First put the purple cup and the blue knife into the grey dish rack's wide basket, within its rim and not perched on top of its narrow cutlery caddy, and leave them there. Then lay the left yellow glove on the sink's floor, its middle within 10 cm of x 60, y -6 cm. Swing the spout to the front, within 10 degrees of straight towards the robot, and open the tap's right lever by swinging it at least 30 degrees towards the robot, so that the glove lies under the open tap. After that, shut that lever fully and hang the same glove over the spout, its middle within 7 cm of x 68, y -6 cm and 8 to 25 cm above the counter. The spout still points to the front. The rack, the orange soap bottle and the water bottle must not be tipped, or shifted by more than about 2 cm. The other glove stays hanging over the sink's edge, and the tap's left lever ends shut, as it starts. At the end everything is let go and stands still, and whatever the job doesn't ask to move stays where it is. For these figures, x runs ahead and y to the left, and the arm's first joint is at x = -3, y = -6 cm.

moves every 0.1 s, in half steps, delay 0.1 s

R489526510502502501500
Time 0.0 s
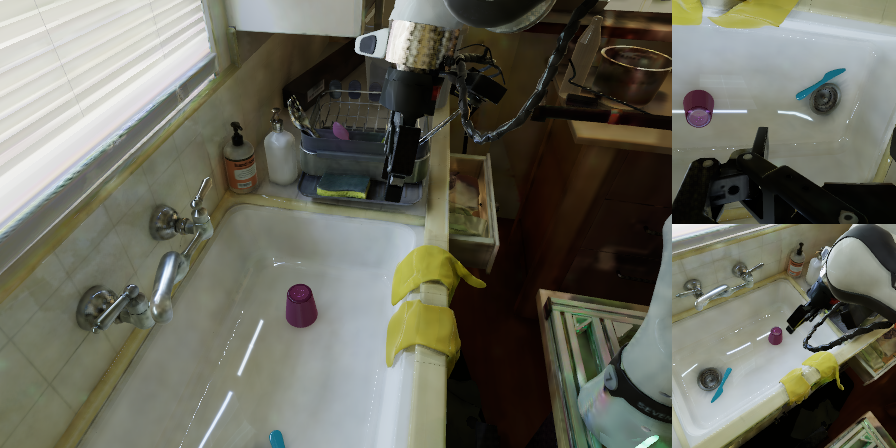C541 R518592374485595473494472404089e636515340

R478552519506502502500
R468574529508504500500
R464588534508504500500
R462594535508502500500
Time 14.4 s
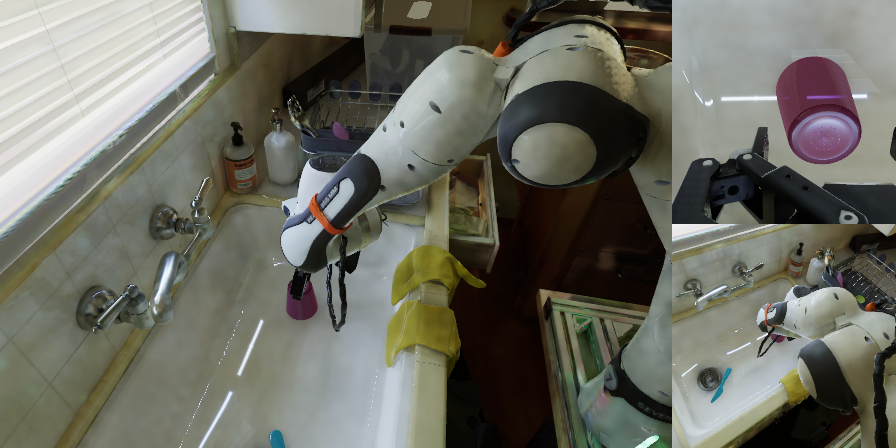C541 R479687413482598505477501403089e558547357

R485536509
R487532511
R489530511
R489528511
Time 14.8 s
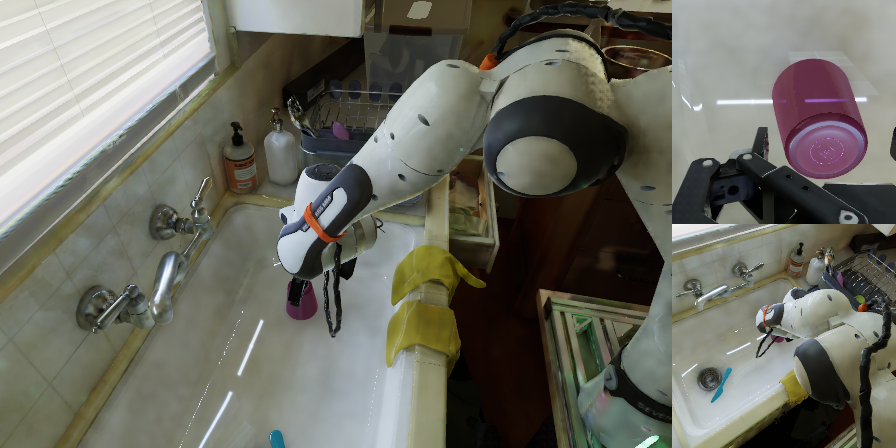C541 R478692413483598504478500403089e556550358

R489526511503498505500
R489526510503498505500
R489526510503498505500
R491522510503496505500
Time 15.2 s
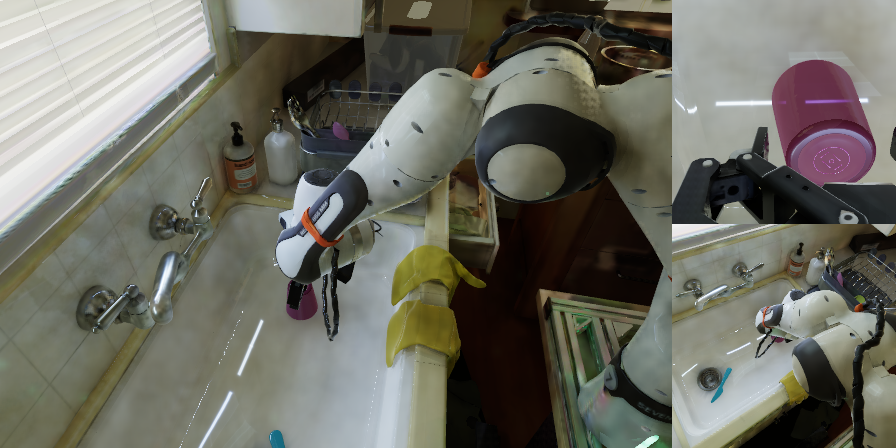C541 R478695413483598504477500403089e555553359

R491516510503496505500
R493510511503496505500
R493506511503498505500
R496506509
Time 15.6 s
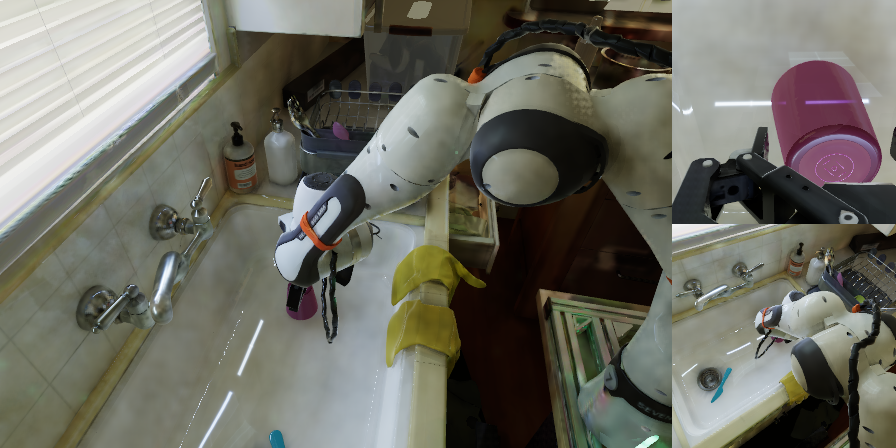C541 R477696413482598504478500402089e554554359

R496506509
R498506508
R499504504
hold
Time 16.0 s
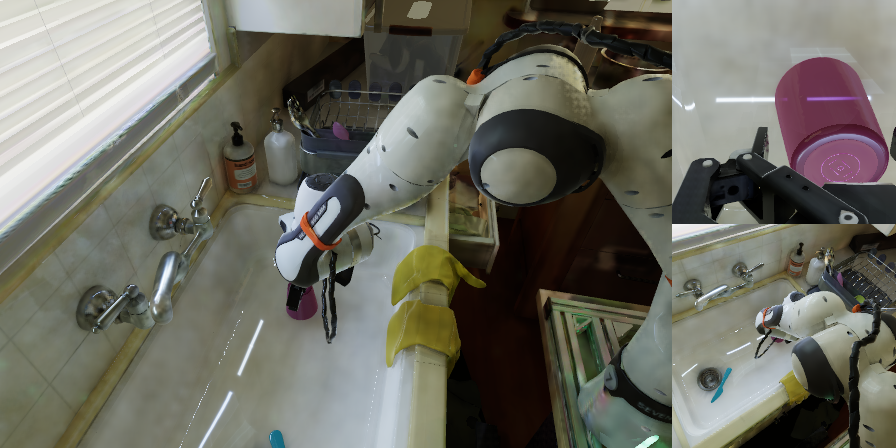C541 R477697414481598505478501402089e554555360

hold
hold
hold
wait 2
R502500501500500500460
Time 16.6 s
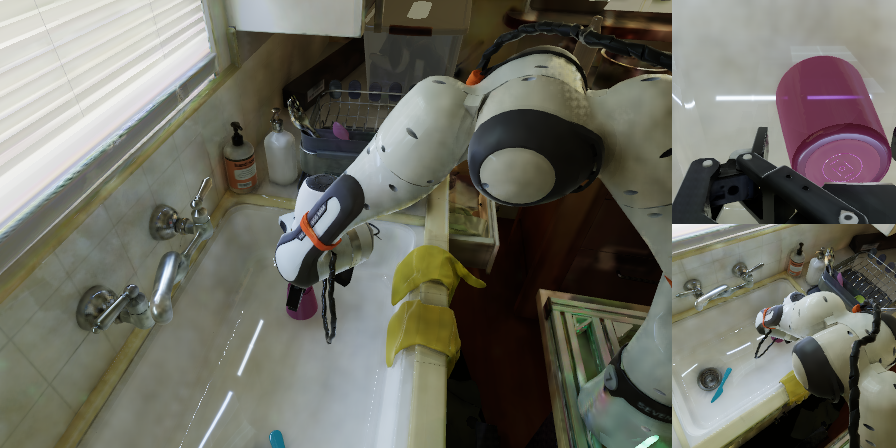C541 R476697414480598505479501402089e554555360

R502500501500500500460
R502500501500500500460
R502500501500500500460
R502500501500500500460
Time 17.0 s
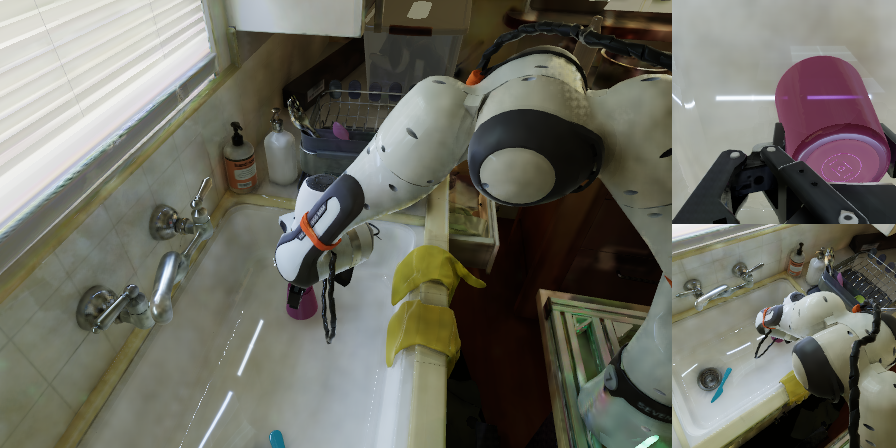C541 R476697414480598505479501402066e554555360

R502500501500500500460
R502500501500500500460
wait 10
R502488499
R504474499
R508462500
R510450501
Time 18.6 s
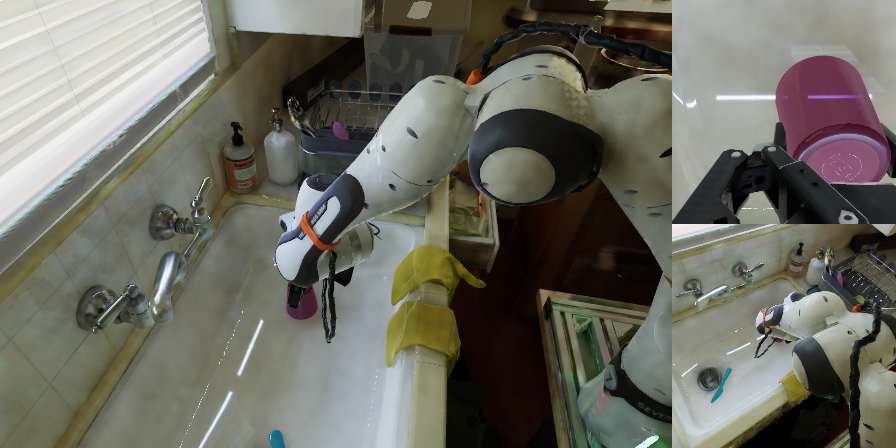C541 R476697415480598505479501402065e554555360

R513456499
R514466495
R515476491
R515484491
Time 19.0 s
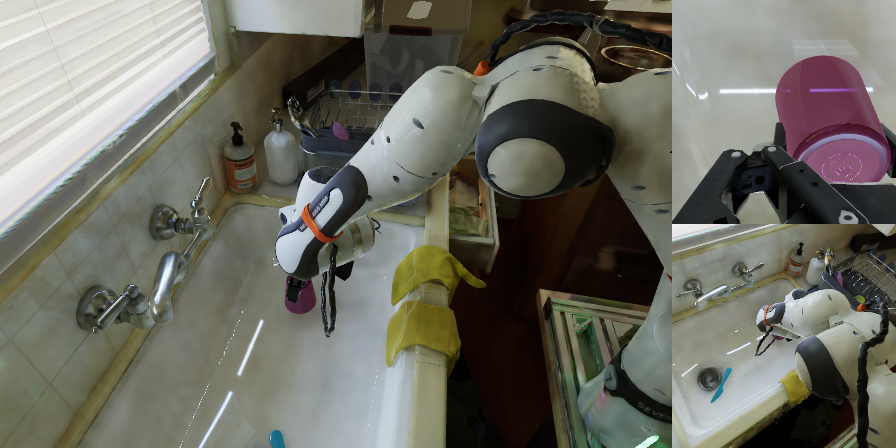C541 R476693416478597506478501402065e556552360

R513488491
R508490494
R503494495
hold
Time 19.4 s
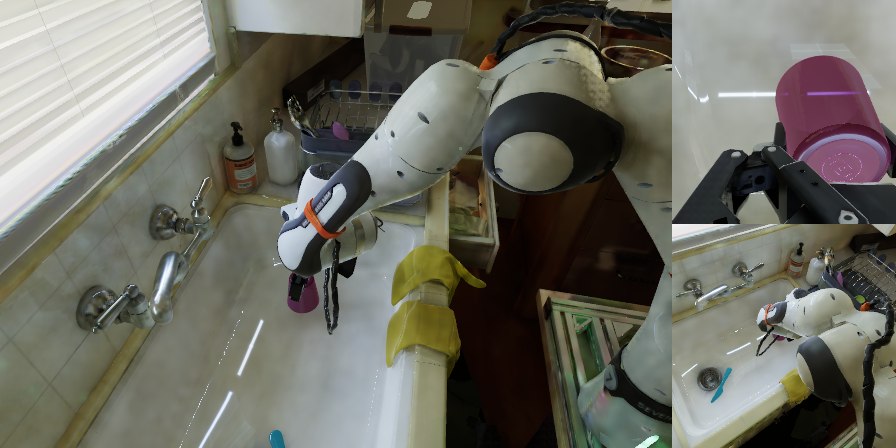C541 R477691415480598505478500402065e557551359

hold
hold
R499502504
R499502504
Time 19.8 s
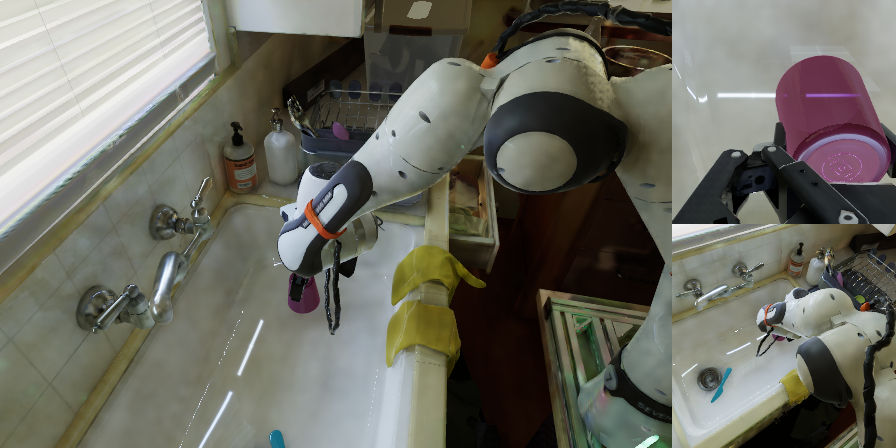C541 R478691414480598505480501402065e557550359

hold
hold
hold
hold
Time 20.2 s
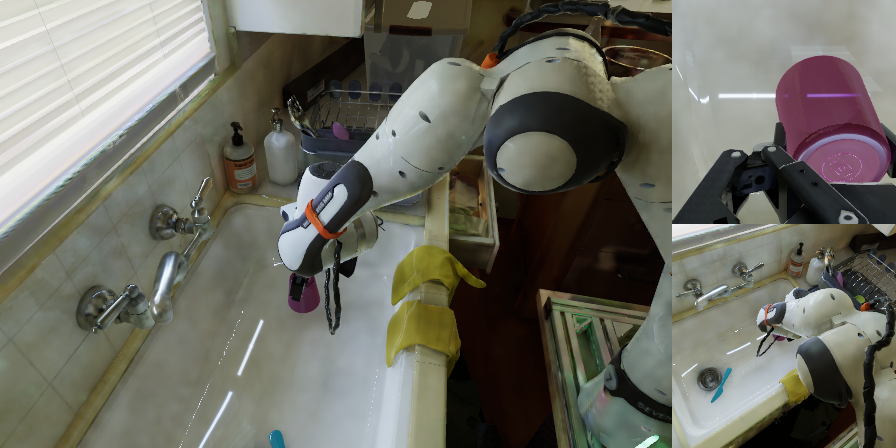C541 R478690415480598505479501402065e557550359

hold
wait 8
R512456503499504502490
R525410507501508502490
R539366508501512504490
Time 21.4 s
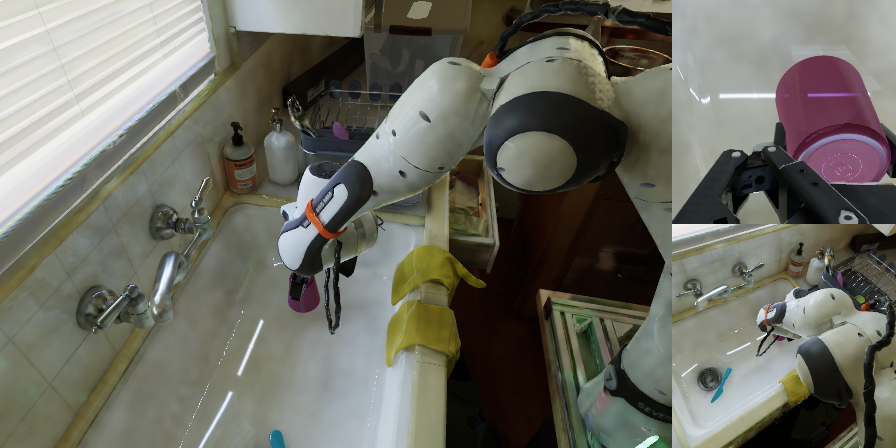C541 R478689415480598506478501403065e558549358

R556336500501512504490
R565324490498514506490
R557370480497510503490
R561376479497510503490
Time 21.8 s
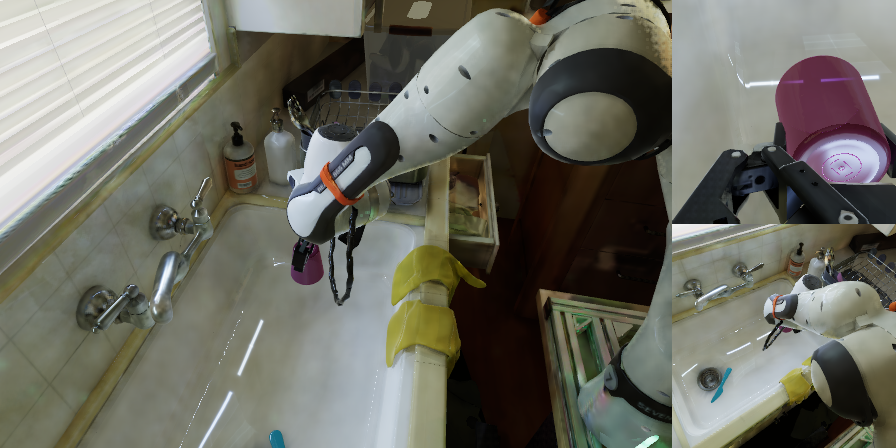C541 R481669420478597509472503404065e566538355

R563376481497510503490
R565362488499512504490
R567346489498514506490
R568338487498514508490
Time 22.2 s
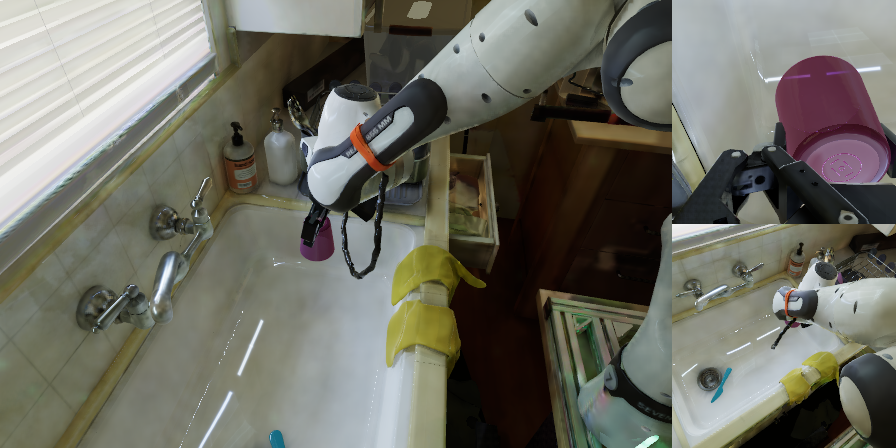C541 R488651422478597512466504406065e579527351

R571338490496514509490
R572342494496514509490
R574350509496514509490
R575358520497516512490
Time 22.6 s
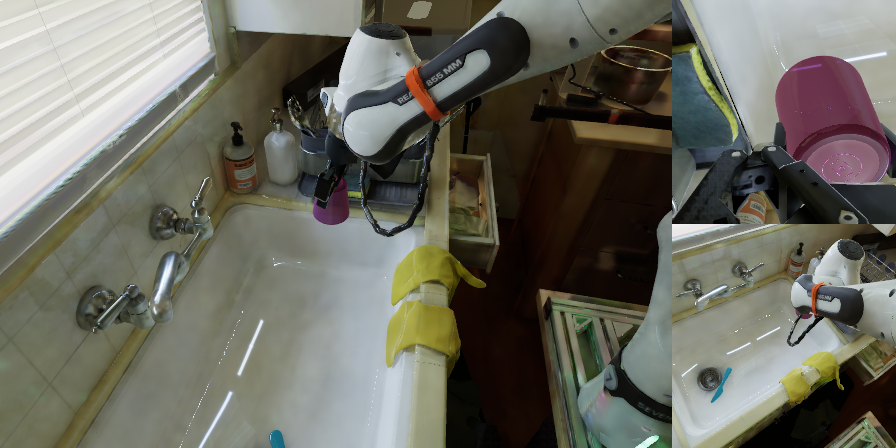C541 R497628425476596515458504409065e597519349

R576374541497516512490
R579386560497514510490
R571416568498512508490
R557436573500510506490
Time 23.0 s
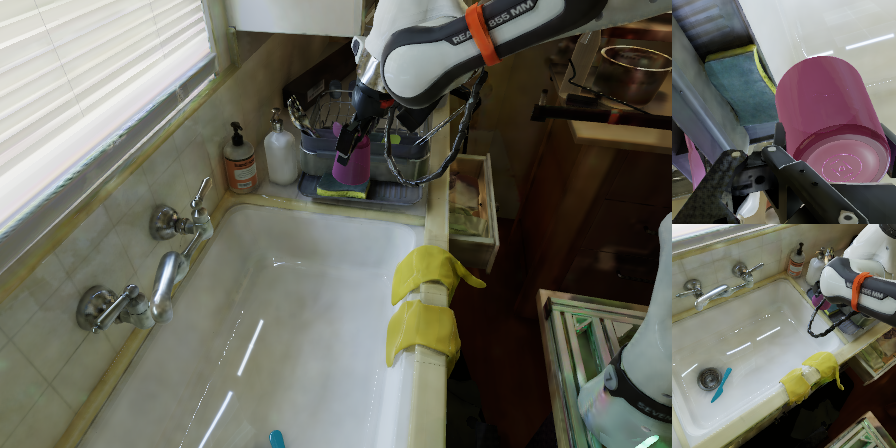C541 R508609434473595517450502413065e612515349

R545452572501506504490
R527468553
R524476556499500502490
R522480564499502504490
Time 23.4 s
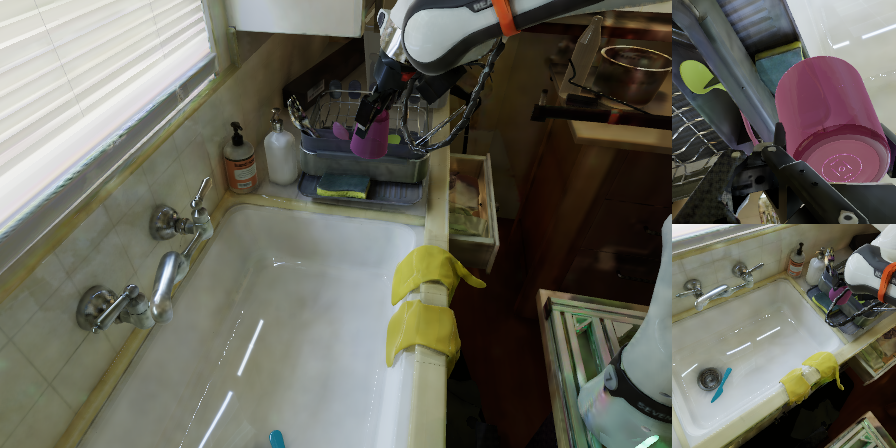C541 R516603445473594520445501417065e616515350

R523482578499502504490
R516486566
R513490570501502504490
R512492573501502504490
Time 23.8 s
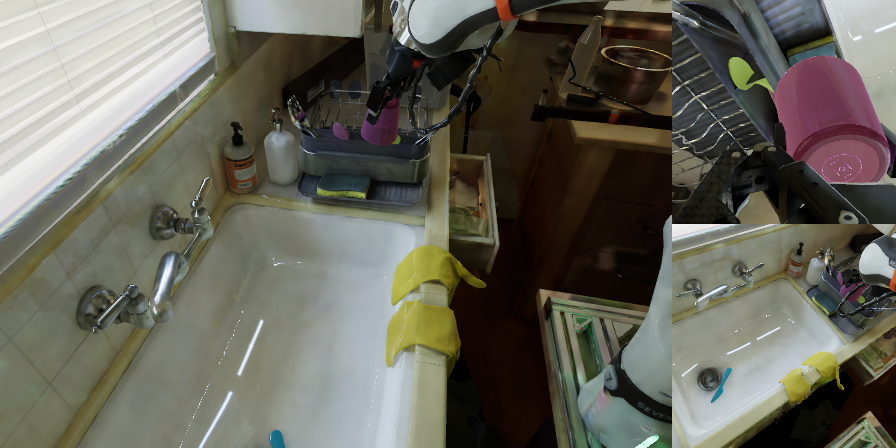C541 R522601455472594521442501419065e614516351

R515492585500504506490
R510492573
R511496577499502502490
R508498581496502499490
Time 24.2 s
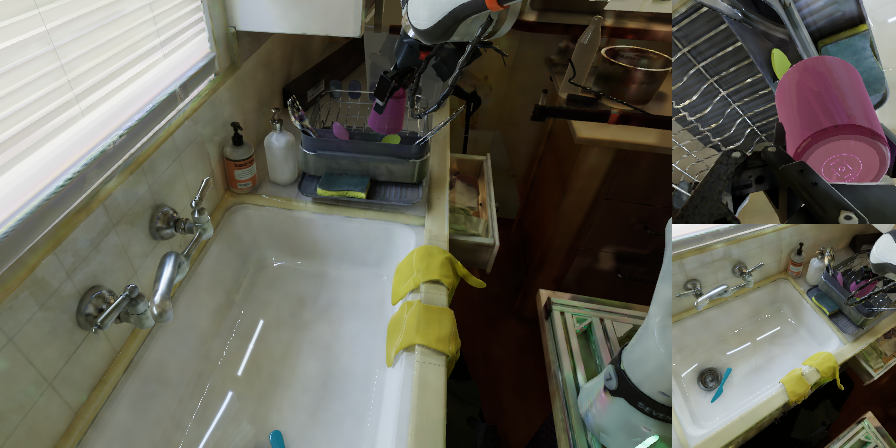C541 R526600466472593523438500421065e609517353

R511502590495502497490
R504500578
R501510581497502495490
R498518584495502495490
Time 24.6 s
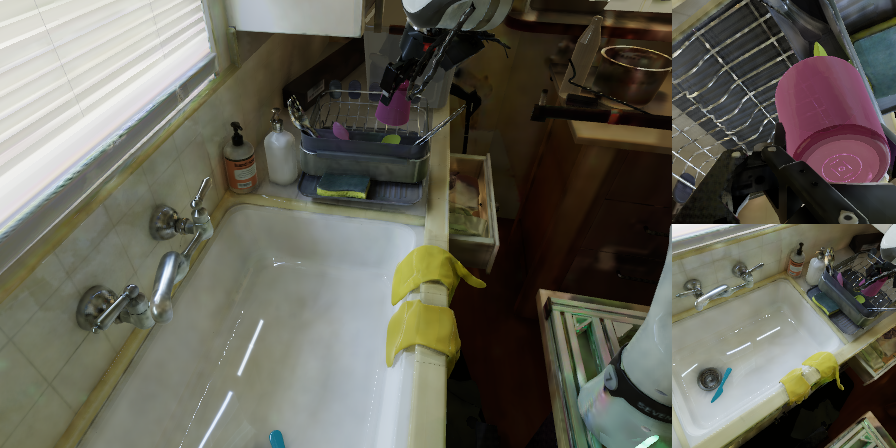C541 R531601476474594521436500424065e601519357

R500524593495504495490
R495520581
R491538574497502495490
R483554564495502497490
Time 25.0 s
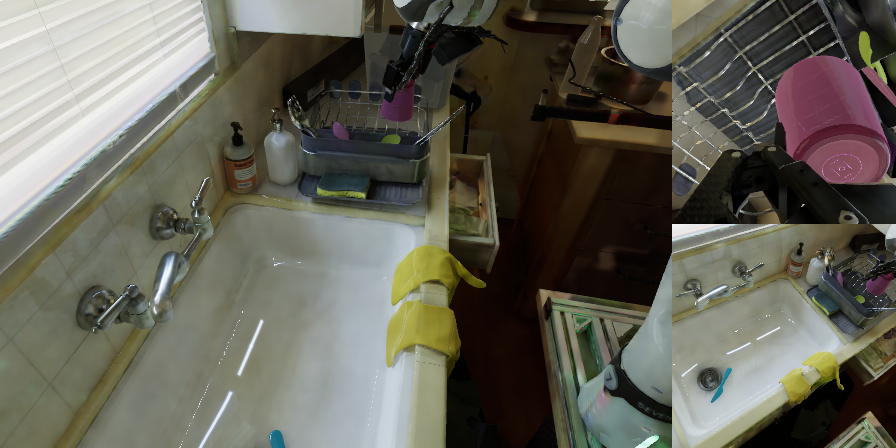C541 R534605487479596520432500427065e591524363

R482568561493504496490
R480556551494502498490
R476564537494502498490
R471570525494502498490
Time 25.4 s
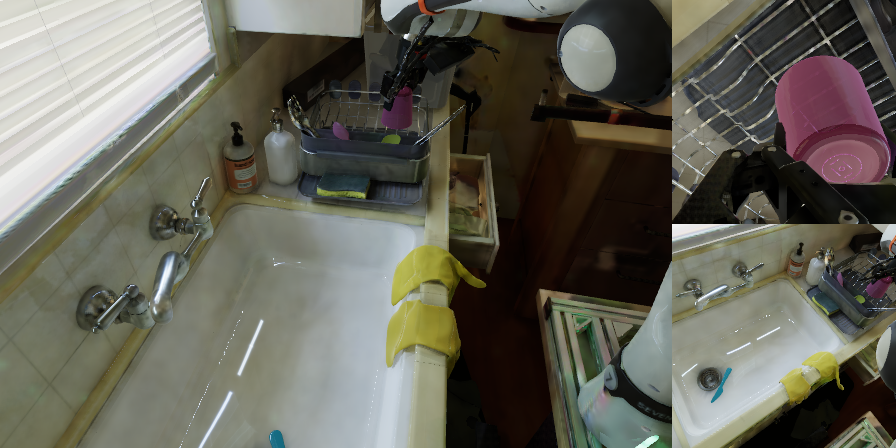C541 R535614494484597518429501430065e584531369

R468578519494502498490
R469566515
R471560515497502503490
R473550516498502506490
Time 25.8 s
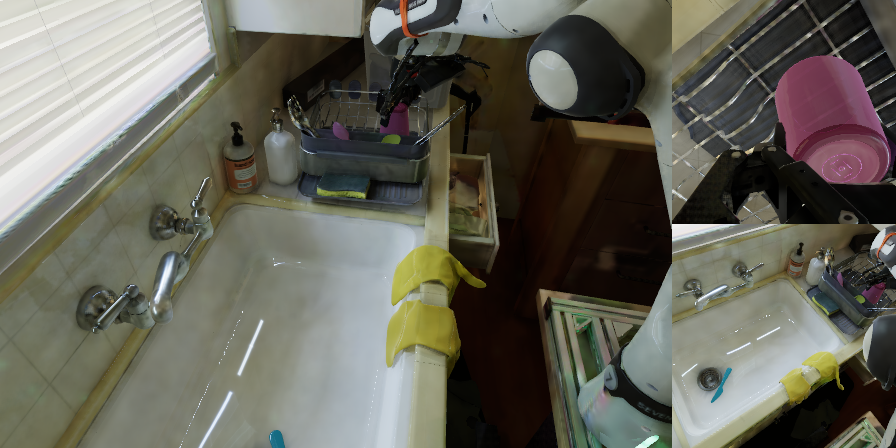C541 R534626495488598515428502431065e579536373

R475542516502502509490
R477536517502502509490
R477530515504500509490
R478524513502500509490
